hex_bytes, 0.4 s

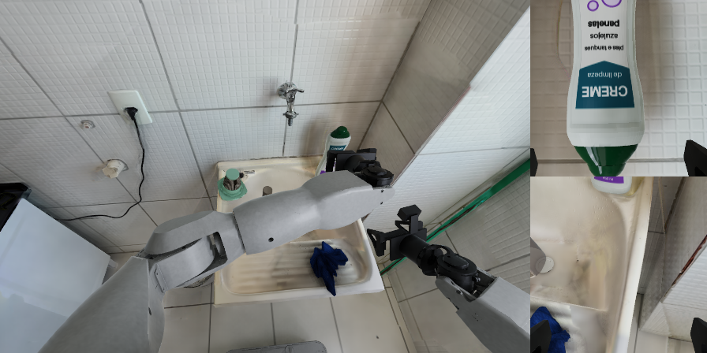R 346 634 284, -22 60 77, 96 1 27, 89. L 243 540 485, -3 49 87, -100 0 -4, 90. Base. Head -5 55. Camera 783, 1 81 59, 100 -1 0

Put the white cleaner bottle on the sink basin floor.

80080080080080080003080E7CAA987F78057FB000800800800800800
